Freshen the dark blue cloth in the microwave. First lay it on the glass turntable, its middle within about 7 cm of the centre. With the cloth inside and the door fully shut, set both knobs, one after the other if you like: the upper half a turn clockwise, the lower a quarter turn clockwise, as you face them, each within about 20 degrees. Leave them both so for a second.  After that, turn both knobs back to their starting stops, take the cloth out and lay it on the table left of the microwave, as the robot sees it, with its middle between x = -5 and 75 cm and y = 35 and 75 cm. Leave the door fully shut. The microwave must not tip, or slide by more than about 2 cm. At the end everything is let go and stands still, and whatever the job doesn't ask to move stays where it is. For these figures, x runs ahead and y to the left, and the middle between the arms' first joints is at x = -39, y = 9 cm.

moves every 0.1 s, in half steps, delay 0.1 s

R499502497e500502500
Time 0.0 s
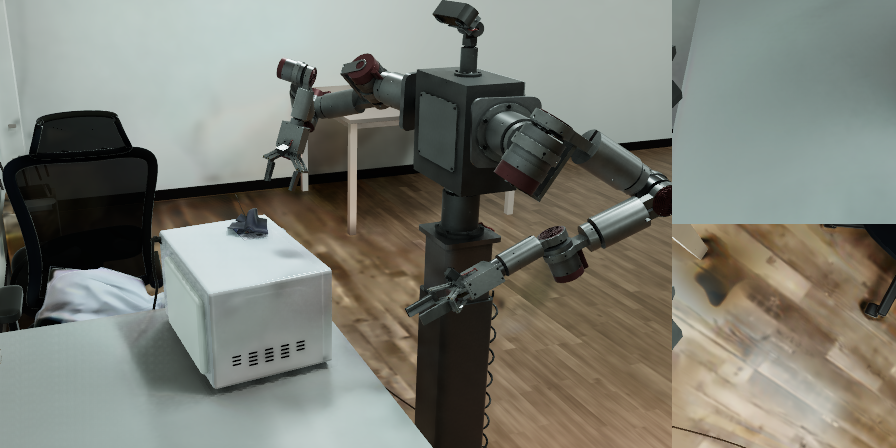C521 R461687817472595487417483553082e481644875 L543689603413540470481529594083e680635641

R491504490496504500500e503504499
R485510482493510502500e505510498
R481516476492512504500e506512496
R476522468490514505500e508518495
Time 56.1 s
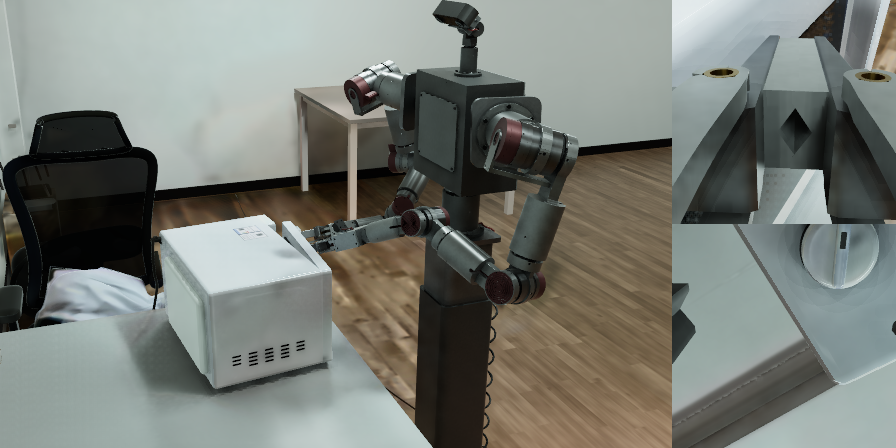C521 R468708763411500455539450423075e575673849 L488695716432542560567501575000e597681625

L490498498
L494498500
L494500500
L494500500
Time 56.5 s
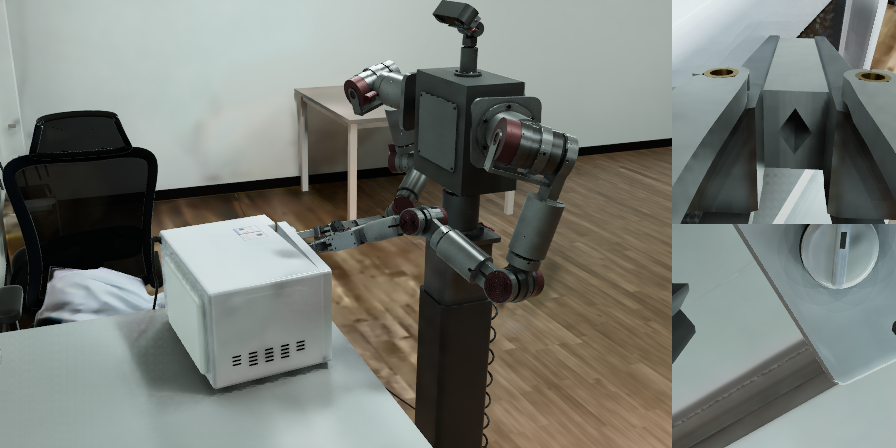C521 R468708763411500455539450423075e574673849 L487695715431542559565501576000e596681627

L494498498
Re492504510 L492498497500498500500
Re492504510 L491500497
L491498497e490498492
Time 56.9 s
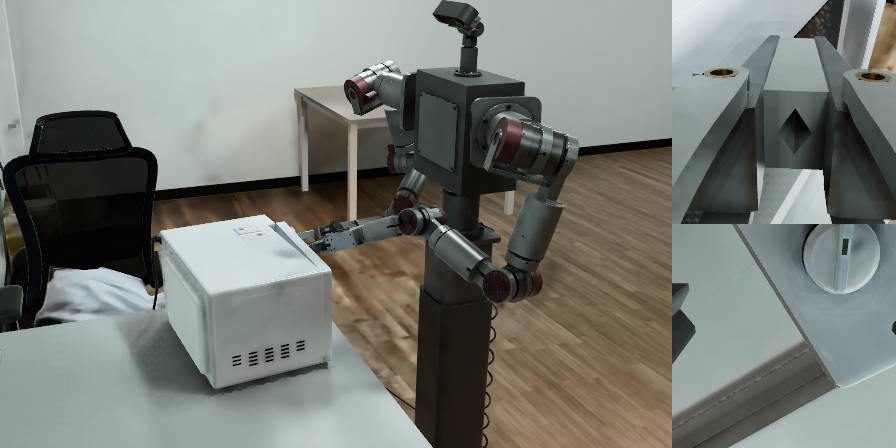C521 R469709763411501455538450423075e574673850 L486696715431543559565501576000e596681627

L492498497
L492498497500498500500
L492498497
L491498497
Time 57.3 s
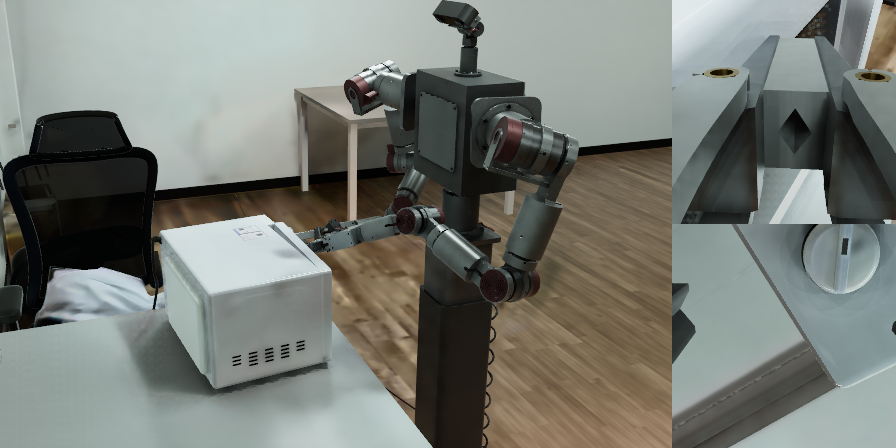C521 R469709763411501455539450423075e574673850 L485695716431543559565500576000e594680627

R496498488500500500477 L492498497
R491498478500500500477 L494498498
R491498473500500500485 L494500498
R494498483
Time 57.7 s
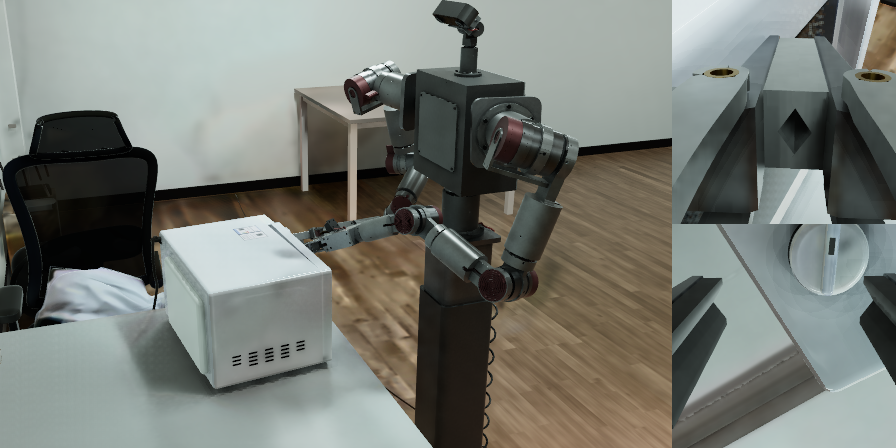C521 R467707760411500455539450423053e573674848 L484695715431542558564500577000e594680627

R494498483e485510494 L496500499
R491500478e482512491 L496498499500498500500
R489498472 L496498499
R492498482 Le492496488
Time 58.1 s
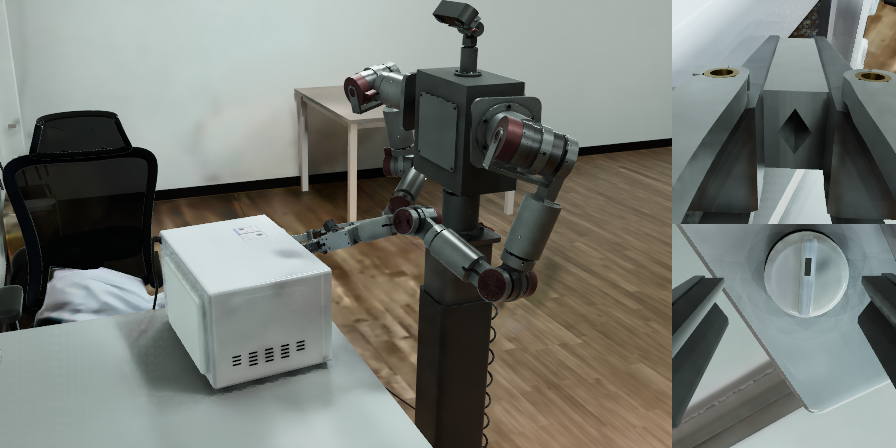C521 R466707756411500455539450423053e571675846 L483695714430542558564500577000e593680627

R498498493 L498500499e490496486
L495500496
L503490497
L511480498
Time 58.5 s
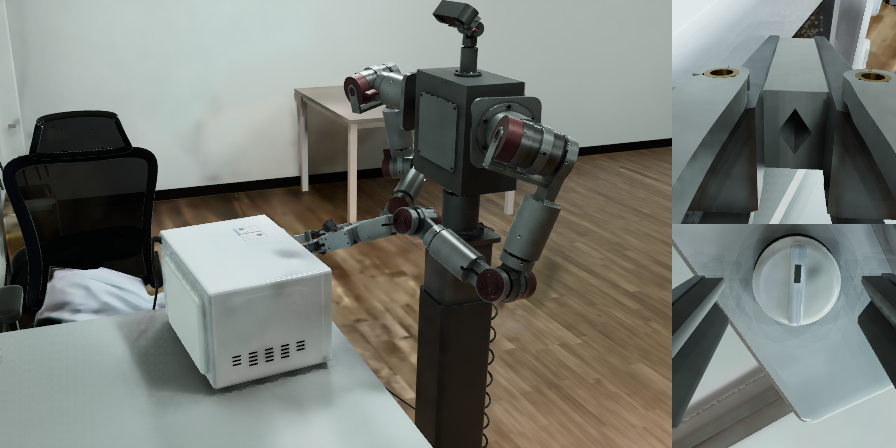C521 R465707755411500455539450423053e570676844 L482694714430542557563500577000e592680626

Re489504507 L513478499
Re488506508 L511480498
L508480496499500497500
L506480496497500497500
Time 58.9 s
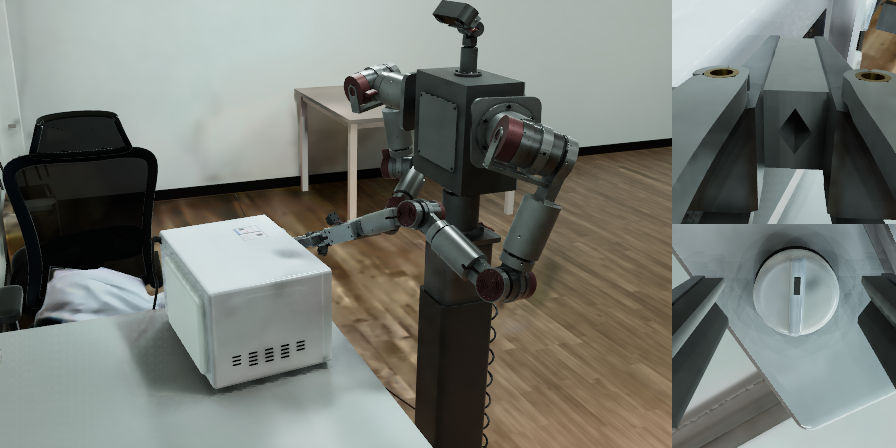C521 R466708754411501455539450423053e569676845 L484690714430542557563500578000e592680626

L503478497
L503480497499502497500
L503484497e476492489
L501484496
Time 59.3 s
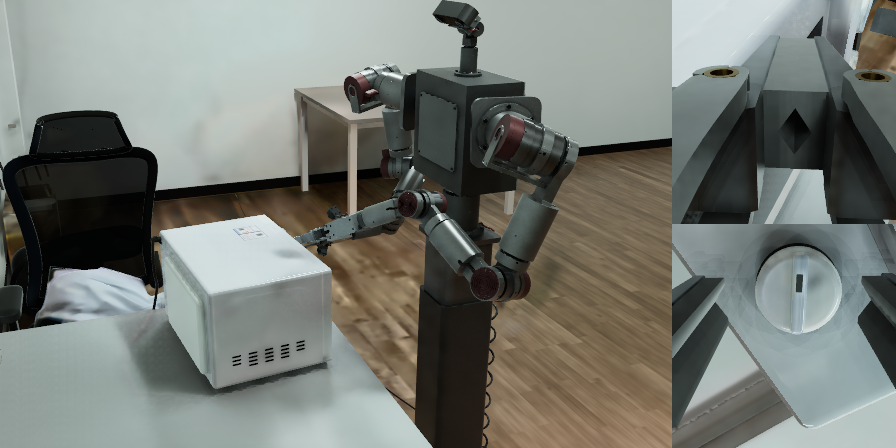C521 R465708754411501455539450423053e569676845 L486686713431545557564500577000e589679625

L501488498498500499500
L503490499
Re489504507 L503488499498502499500
Re488504508 L501492498
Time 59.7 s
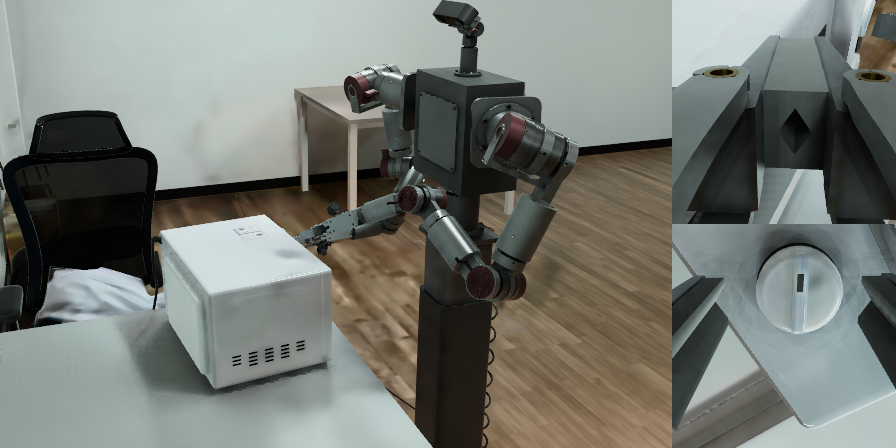C521 R465708755411501455539450423053e569677845 L486684712432546557564501577000e586678624

L499492497
L499494497499500497500
L499492497
L498490499
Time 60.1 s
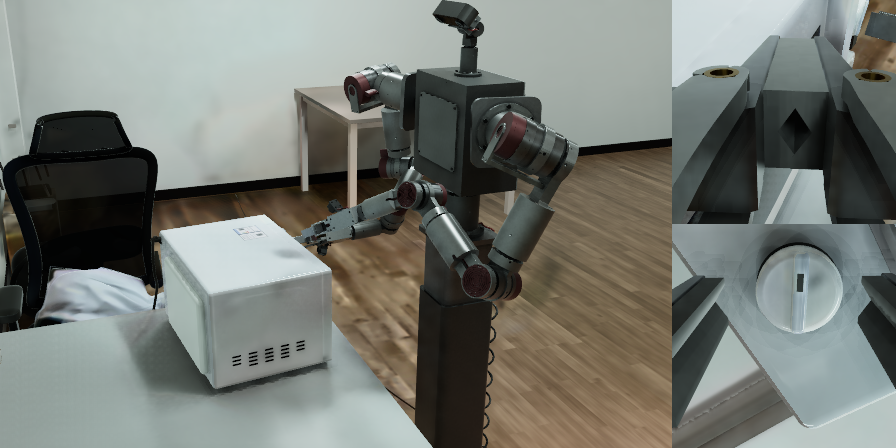C521 R465708755411501455539450423053e568677846 L486682712433547557565501576000e584677624

L500494500
L501496498
L499496497499500497500
L499494497
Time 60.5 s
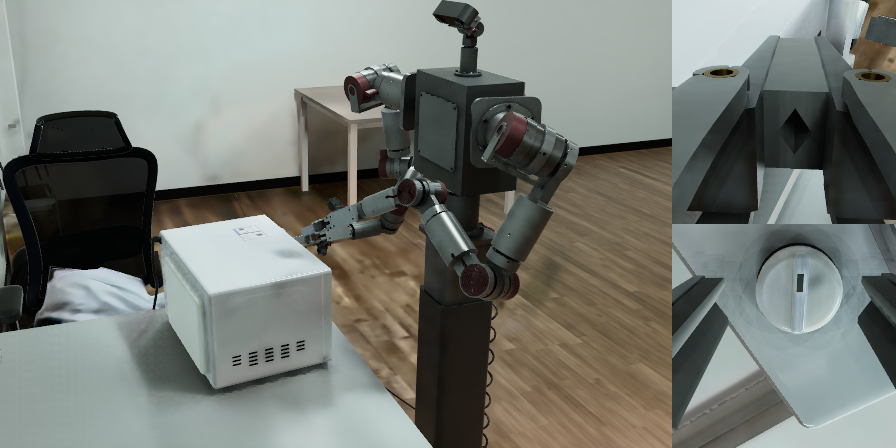C521 R465708755411501455539450423053e567677846 L487682712433548557565501576000e583677624

L498492499
L500496500
Re490504505 L499496497
Re489504507 L499494497499500497500
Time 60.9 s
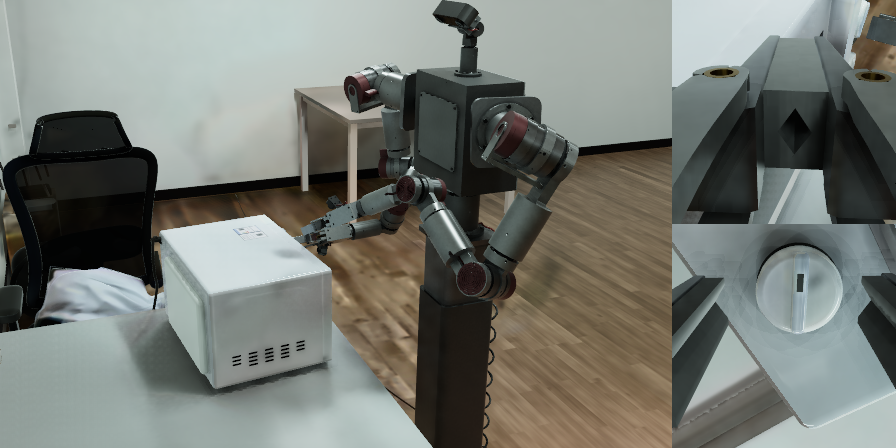C521 R465708755411501455539450422053e567677846 L486680711433548557565501576000e581676624

L499494497
L498494499
L500496500
L500496500
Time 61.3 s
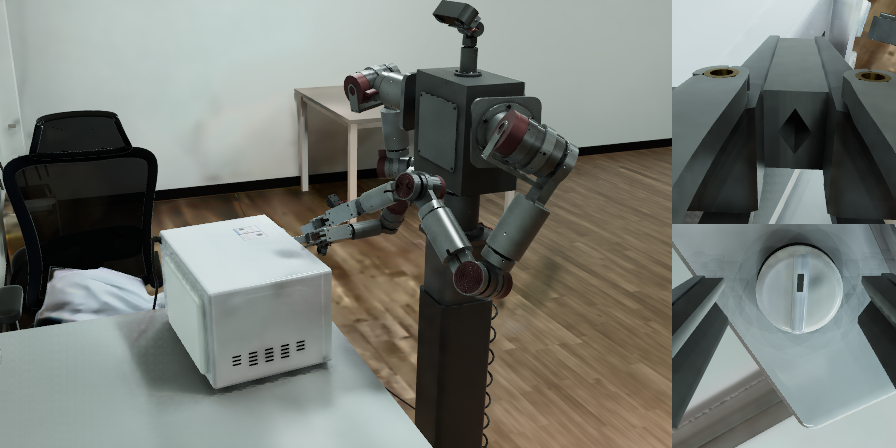C521 R465708755411501455539450423053e566678847 L486680711434550556565501576000e580675624

hold
hold
hold
hold
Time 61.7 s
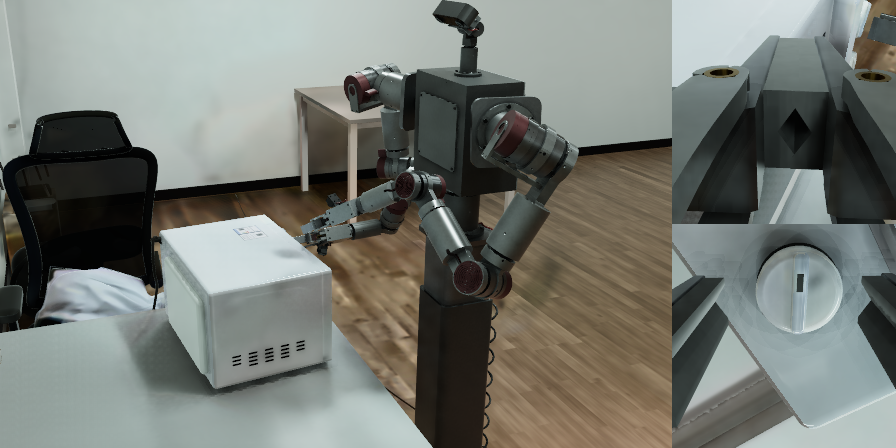C521 R465708755411501455539450423053e566678847 L486679710434550556565501576000e579675624

hold
hold
hold
R491498495
R484498492
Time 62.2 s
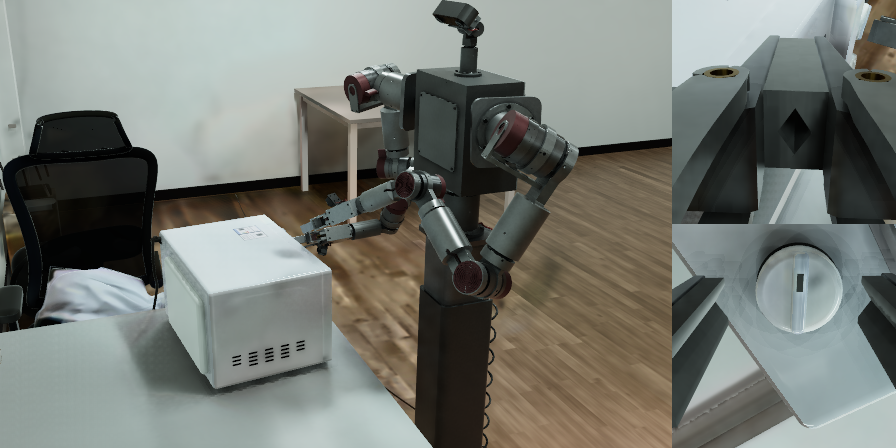C521 R465708754411501455539450423053e566678847 L486679711434549556565500576000e579675624

R483496489
R483496489499502502500
R489498494499502502460
R497498497500500500460
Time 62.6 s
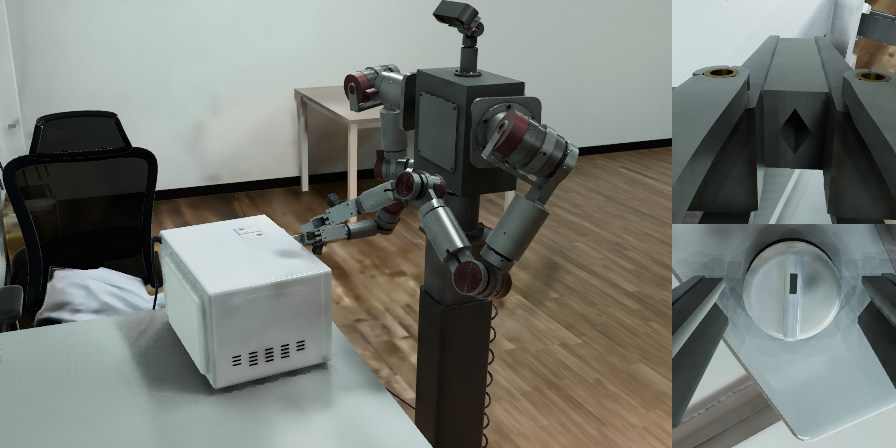C521 R462707752411499455539450422041e564679845 L486679711434549556565500576000e579675624

R500500500500500500460
R500502500500500500463
R500500500500500500463
R500500500500500500463
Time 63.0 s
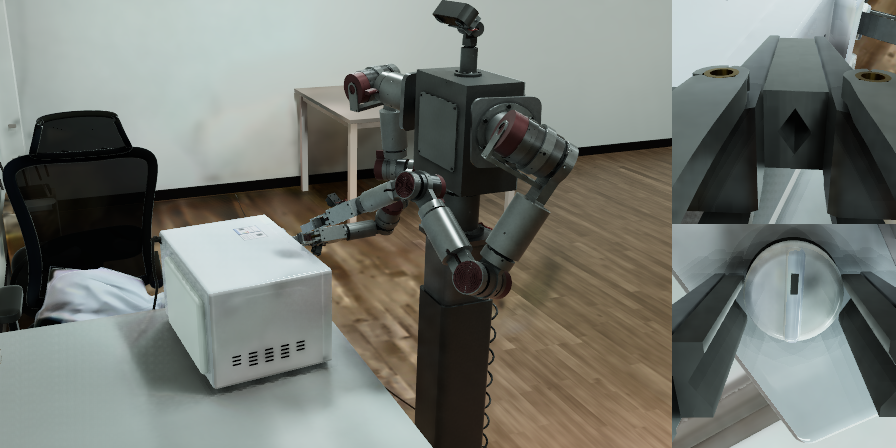C521 R462707752411500455539450422038e563679845 L486679711434549556565500576000e579675624

R500500500459500478490
R500500500419500459490
R497500501412500457490
R498500499412500457490
R500500500412500457490
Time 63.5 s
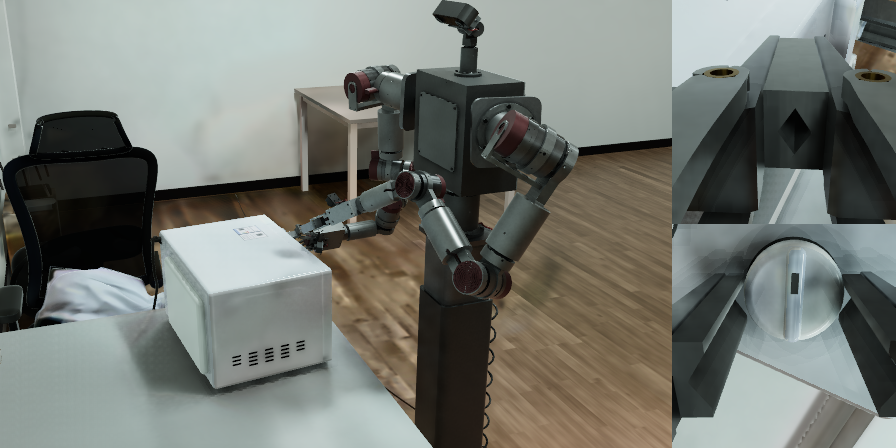C521 R461707753410500456517408465038e559680847 L486679711434549556565500576000e579675624

R498498499412500457490
R499498497412498457490
R498498499412500457490
R498498499413500457490
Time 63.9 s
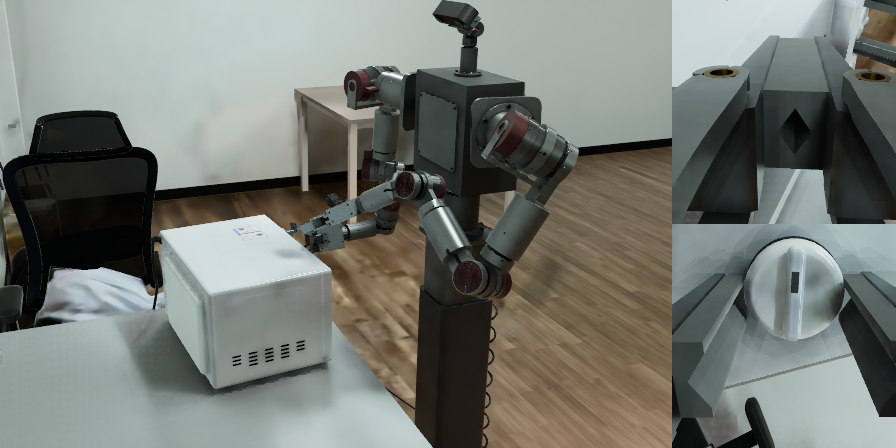C521 R461708753410501456479412542038e552682849 L486679711434549556565500576000e579675624

R500500500413500457490
R501498498412500457490
R500498500410500456490
R500498500412500457490
